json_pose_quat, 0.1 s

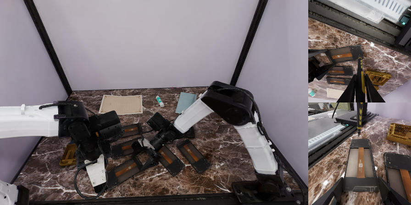R 171 41 13, -41 77 -49, 88 47 0, 73. L 108 164 120, 5 1 -100, -31 95 -1, 15. Camera -183 1 622, 77 -7 -63, -10 -99 -1
{"right": {"position": [0.171, 0.041, 0.013], "rotation": [0.431, -0.445, -0.741, -0.259], "gripper": 0.073}, "left": {"position": [0.108, 0.164, 0.120], "rotation": [0.026, -0.156, 0.987, -0.001], "gripper": 0.015}}

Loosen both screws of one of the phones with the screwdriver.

{"right": {"gripper": 0.062}, "left": {"position": [0.105, 0.164, 0.114], "rotation": [0.030, -0.050, 0.998, -0.006], "gripper": 0.000}}
